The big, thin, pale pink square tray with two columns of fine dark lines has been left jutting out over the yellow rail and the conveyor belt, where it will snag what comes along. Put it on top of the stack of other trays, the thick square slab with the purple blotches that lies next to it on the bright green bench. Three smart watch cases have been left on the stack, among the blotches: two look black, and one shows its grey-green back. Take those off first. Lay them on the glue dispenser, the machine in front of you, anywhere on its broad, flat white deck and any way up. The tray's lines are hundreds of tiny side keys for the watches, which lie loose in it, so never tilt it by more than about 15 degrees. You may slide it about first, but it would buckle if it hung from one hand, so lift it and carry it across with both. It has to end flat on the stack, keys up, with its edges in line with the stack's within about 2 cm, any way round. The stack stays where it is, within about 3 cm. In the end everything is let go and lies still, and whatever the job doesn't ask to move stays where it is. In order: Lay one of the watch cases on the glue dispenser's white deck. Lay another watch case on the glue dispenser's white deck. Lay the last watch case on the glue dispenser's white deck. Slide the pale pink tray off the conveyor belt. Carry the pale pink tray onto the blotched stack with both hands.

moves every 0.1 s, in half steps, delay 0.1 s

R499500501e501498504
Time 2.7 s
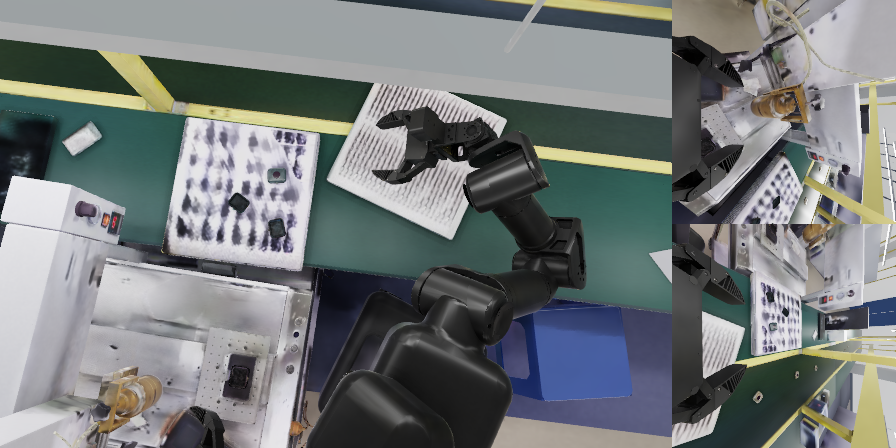C582 R517740322419558509512501599094e607742262 L421741187437559550562498578095e472743091

R493498504503494497500e504490516
R486498511504488496500e508476531
R475498515504484493500e511464547
R467498517506482489500e511452561
R458498517507476487500e508442572
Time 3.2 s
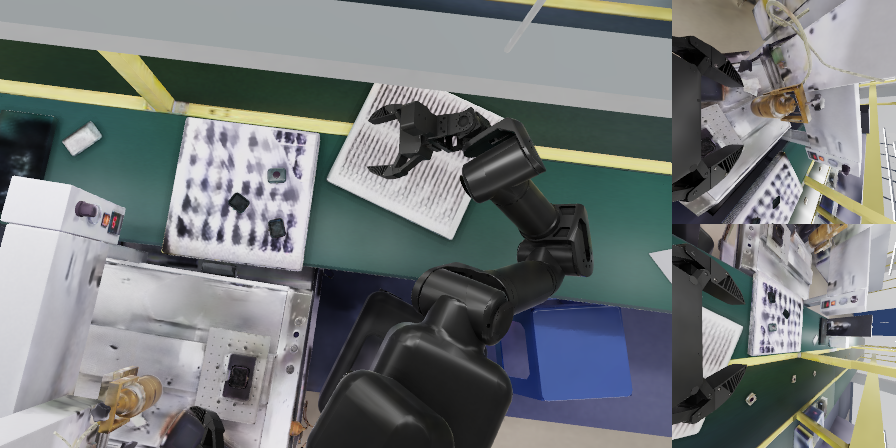C582 R513739324421561504503497600094e608737269 L421741187437559550562498578095e472743091

R450502517507472487500e502434578
R440508515506470486500e492424585
R432512509505468485500e480418590
R425518505505466485500e465412591
R419524499505466485500e451412588
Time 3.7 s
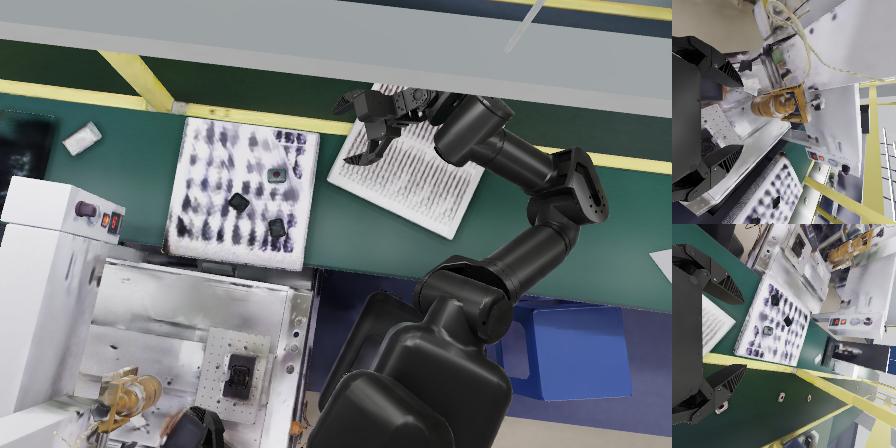C582 R497739327429569488475491596094e605718290 L421741187437559550562498578095e472743091

R414532493503468483500e435412586
R410538486502468484500e420416578
R409544479502468484500e407422571
R410552472500470486500e396430559
R411556463500472486500e388440550
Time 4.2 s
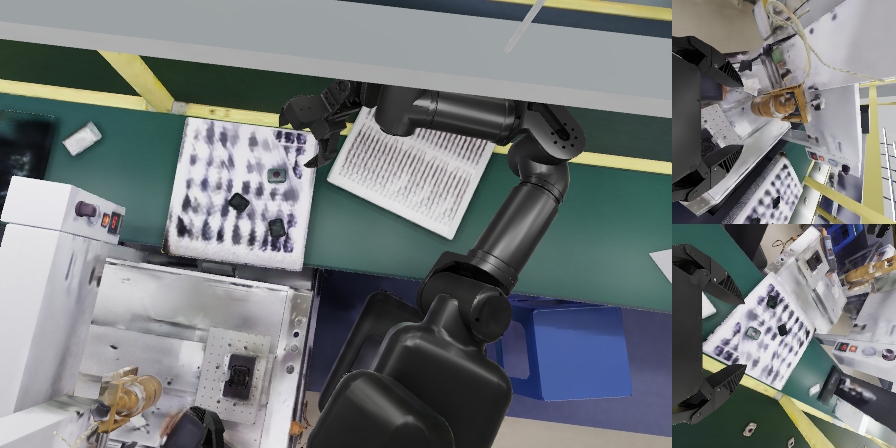C582 R476745324443577472449493585094e589699309 L421741187437559550562498578095e472743091

R414558458500474489500e384454537
R415556454500476492500e385462526
R426558457502478490500e388470515
R432554454500480492500e394480507
R441552454500484494500e405488501
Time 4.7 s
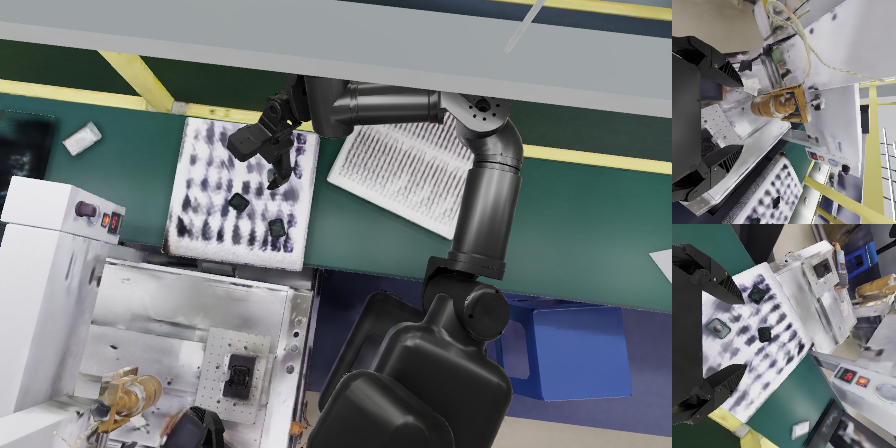C582 R452760311459582460428498569094e558687317 L421741187437559550562498578095e472743091

R450546459502486496500e419494496
R461538465500488497500e437498494
R471528472500492497500e453500494
R485518487e472500496
R495508494e490500498
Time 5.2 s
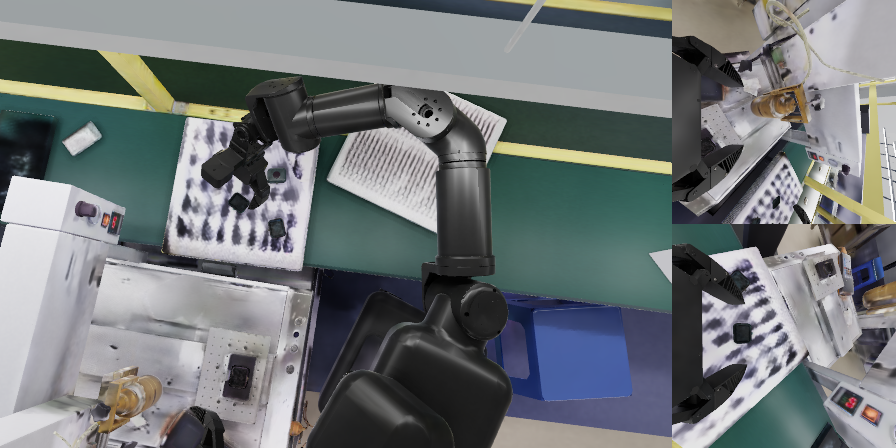C582 R441769301466583456421500561094e541685317 L421741187437559550562498578095e472743091

hold
hold
hold
hold
R500512497500502500475
R502524496500506500475
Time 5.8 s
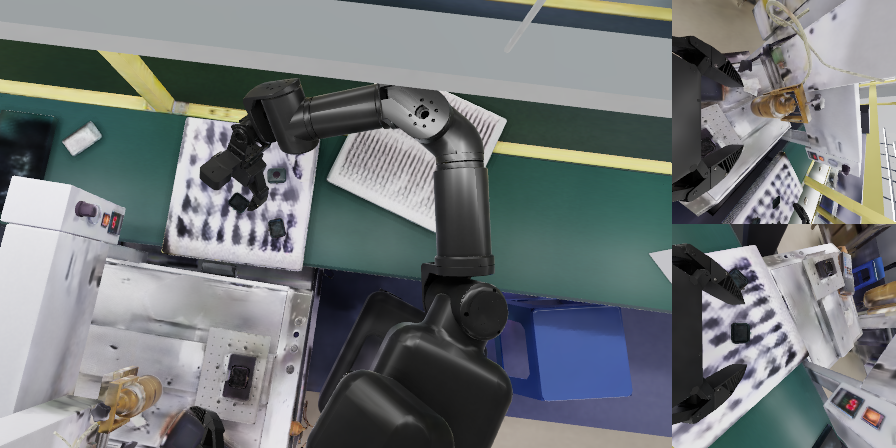C582 R440770301466583456421500562093e540685317 L421741187437559550562498578095e472743091

R504530493500508500478
R504520496500504500489
R503520497
R501524499
R503526500
